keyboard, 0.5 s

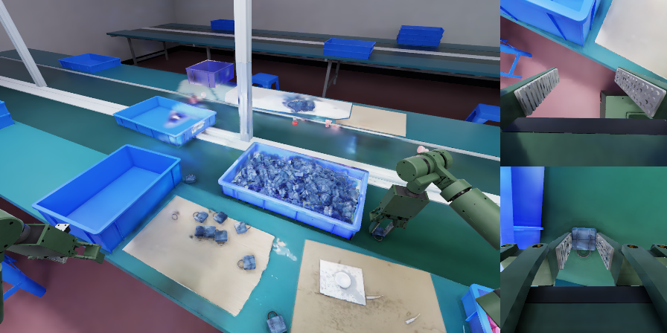R 451 684 527, -4 99 15, 97 7 -23, 40. L -436 574 349, -1 94 33, 100 1 0, 85. Base. Camera 679, 0 61 79, 100 0 0

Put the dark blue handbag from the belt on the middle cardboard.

R> a2 r60 s19 e1 x5 B 0 0 0.1
